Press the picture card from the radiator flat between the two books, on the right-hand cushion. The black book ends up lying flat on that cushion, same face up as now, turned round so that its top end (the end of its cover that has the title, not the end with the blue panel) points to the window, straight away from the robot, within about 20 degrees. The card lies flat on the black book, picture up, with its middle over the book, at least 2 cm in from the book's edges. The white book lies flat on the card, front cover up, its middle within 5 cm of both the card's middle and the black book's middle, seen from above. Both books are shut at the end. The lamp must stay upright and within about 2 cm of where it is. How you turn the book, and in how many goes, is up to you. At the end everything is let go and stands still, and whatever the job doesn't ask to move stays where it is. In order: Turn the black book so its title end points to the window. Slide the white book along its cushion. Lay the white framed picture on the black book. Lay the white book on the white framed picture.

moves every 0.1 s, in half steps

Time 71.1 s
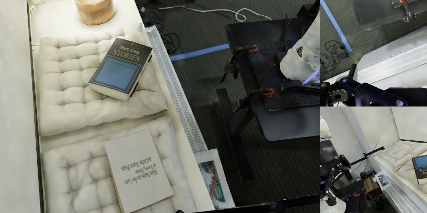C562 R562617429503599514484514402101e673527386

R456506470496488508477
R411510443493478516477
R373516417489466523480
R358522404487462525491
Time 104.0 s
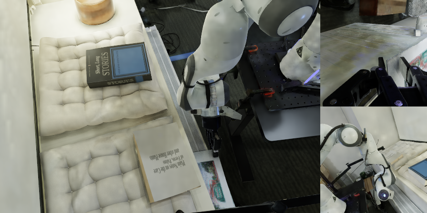C562 R556739322512564424511423437026e555579364

R498474502490496497490
R496448504480494493490
R494424506469492492490
R495408512465492488478
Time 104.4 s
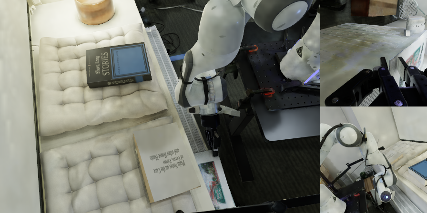C562 R555734322515556419513417445018e554578368

R495394524465490486480
R500386534465490486483
R503380552467490484487
R506378566469492484489
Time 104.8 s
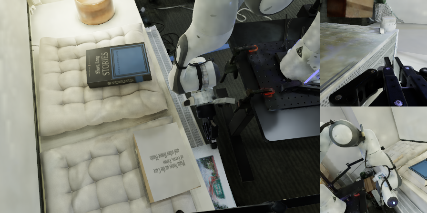C562 R552723325520541411513409461008e553575376

R509378584473494484492
R509380594475494483495
R510376598477496483500
R509368594475496483500
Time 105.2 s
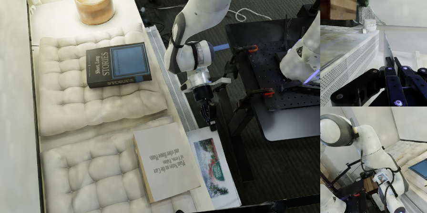C562 R551708340523527406511404475003e553570388

R507356590477498483500
R505348586479500483497
R503338582481502483497
R502330578481504485497
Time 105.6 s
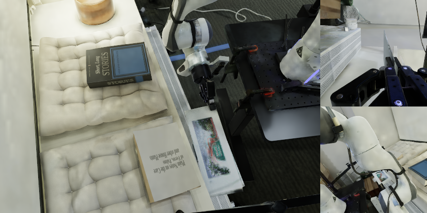C562 R548691353522516404508401486003e557563398

R500324574483506485497
R496322570483506485497
R486320563483510485497
R475318556485514487497
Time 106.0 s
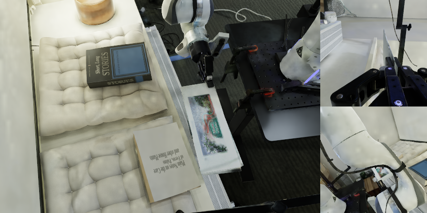C562 R543670365517507402506400493003e564552405

R463326550487526487497
R452334545487534489497
R446364537489550489497
R442392529489560491497
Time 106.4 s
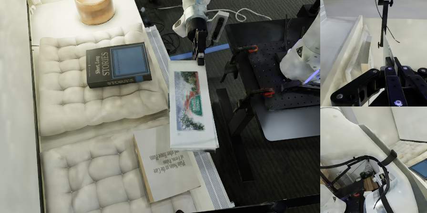C562 R532652373497503400505400497003e573541409

R447424521489566491497
R451448517491568490497
R455466513493570488497
R457474511493570490497
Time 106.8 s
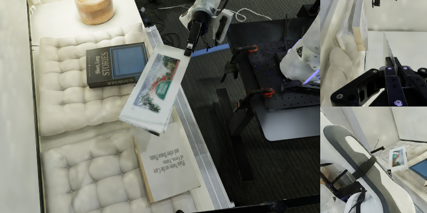C562 R520648378461501408503400498003e580536410

R457474511494570492497
R456474509496568494497
R456476507498568496497
R456476505498566498497
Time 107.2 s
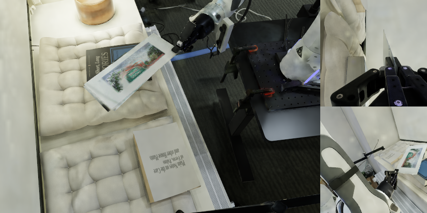C562 R509648382429501429500400499003e584532407

R456482501498566498497
R454488499498566500497
R455508491500562498497
R457526484500560496497
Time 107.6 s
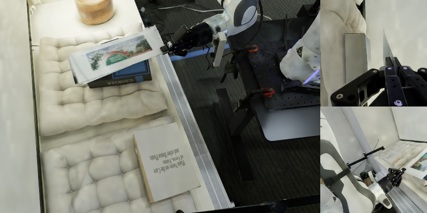C562 R500650384408501460499400499003e584530402

R475520481500538498497
R491510484500518498497
R502500494
R502492506
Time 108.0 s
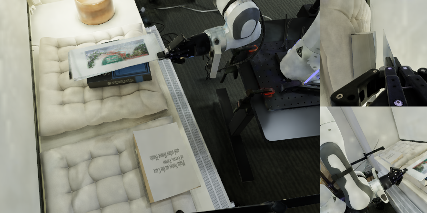C562 R497654382404503472497400499003e582531398

R502488504
R502486502
R502486500
R502486500
R502486498
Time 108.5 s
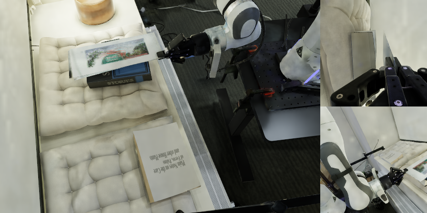C562 R497654382404503472497400499003e582531398

R502488498
R504492496
R504496496
R504498496
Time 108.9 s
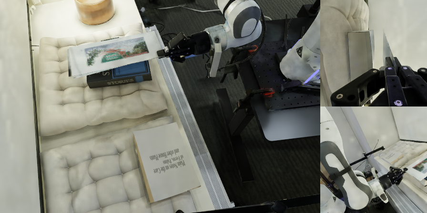C562 R497652383404502472498400499003e583531398

hold
hold
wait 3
R498514494
R497528488
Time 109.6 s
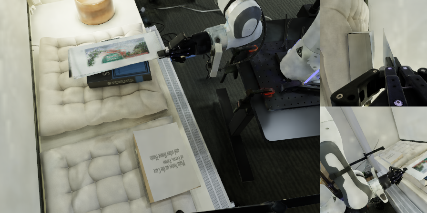C562 R498652382404503472498400499003e583530398

R497540486
R495548488
R494550492
R490550495e447548527
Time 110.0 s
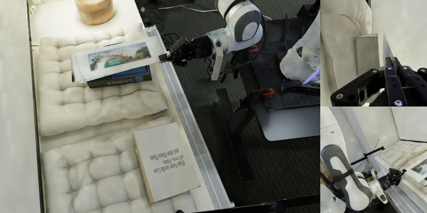C562 R499656380404503471496400500003e580533398

R486538497e457540526
R484528499
R486518501502502506497
R488514499504500506497
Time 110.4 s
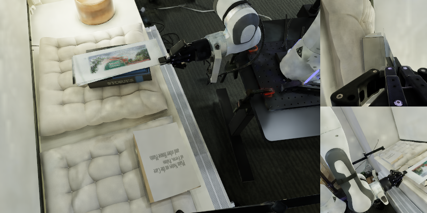C562 R499659381404503472496400501003e577535399

R490514497504500504497
R490514497
R490512499
R494510500
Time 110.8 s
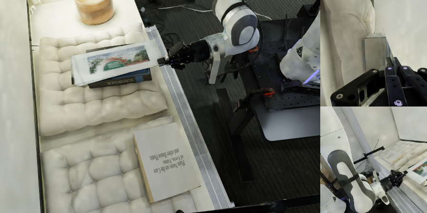C562 R498660380404503472497400500003e576537400

R496506500
hold
hold
R502498498
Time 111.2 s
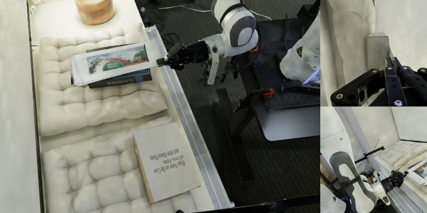C562 R497661380404502472498400499003e574538401

R504498498
R504498498
R502498500
R502498500
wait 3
R504498502500500500540
R504498502500500500540
R504498502500500500540
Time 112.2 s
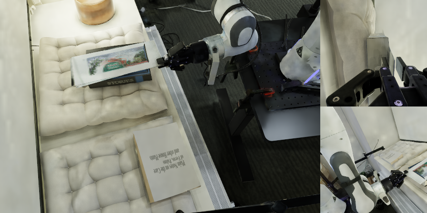C562 R497661380404502472498400499016e574538401

R506498504500500500536
R520498507500500500526e507496520
R537498512500500500516e512496527
R555496519500502500507
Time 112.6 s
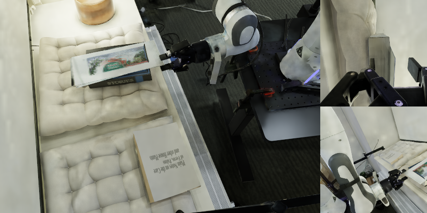C562 R499661380404503471497400500052e575538402

R569494522
R573494482502494502500
R571496446502488500500
R555500405504480498500
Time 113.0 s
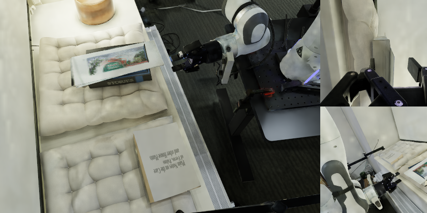C562 R510663379405504468496400500052e576538405

R541502377506476498500
R530502358506472496500
R526506352506470496500e498494460
R522512357508472494500e500494462
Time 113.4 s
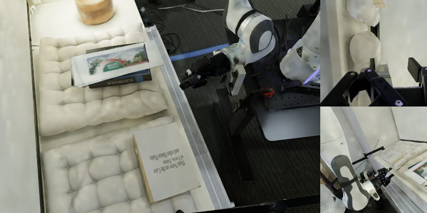C562 R516663358411506454494400498052e575538400

R520516363508472492500
R516518365510474491500
R514520361510474491500
R504514400508482496500
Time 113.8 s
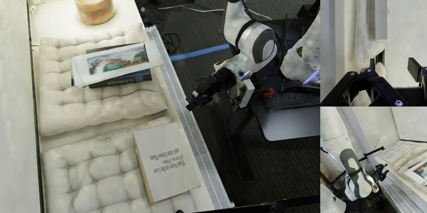C562 R521665341418510443491401495052e574538396

R496510438506490498500
R491510475
R488510495
R488510497
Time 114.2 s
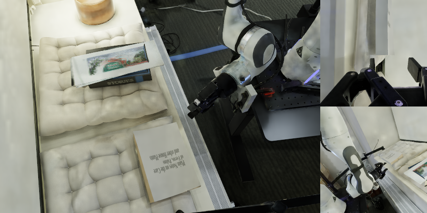C562 R522666334421511439491401494052e574538393

R488510497
R490506495
R494504492
R498504492
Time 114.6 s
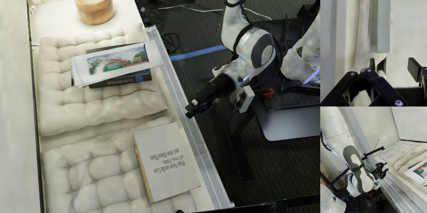C562 R520666334421512440490401492052e574538393

R500502494
R502502498
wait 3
R495506488498494502500
R488510473496490504500
